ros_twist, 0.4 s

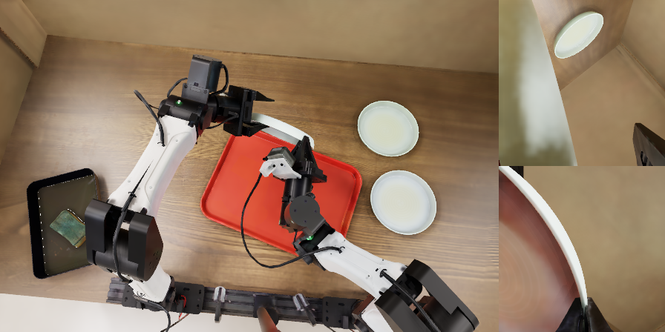R 362 -53 250, 100 -9 4, -9 -68 73, 3. L 427 37 245, 27 -81 -51, 83 -7 56, 55. Camera 74 51 924, 31 2 -95, 9 -100 1

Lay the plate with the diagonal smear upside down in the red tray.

right_twist: {linear: {x: 0.000, y: 0.000, z: 0.000}, angular: {x: 0.00, y: 0.00, z: 0.00}}
right_gripper: {position: 0.000}
left_twist: {linear: {x: 0.001, y: 0.000, z: 0.000}, angular: {x: 0.00, y: 0.00, z: 0.00}}
left_gripper: {position: 0.055}
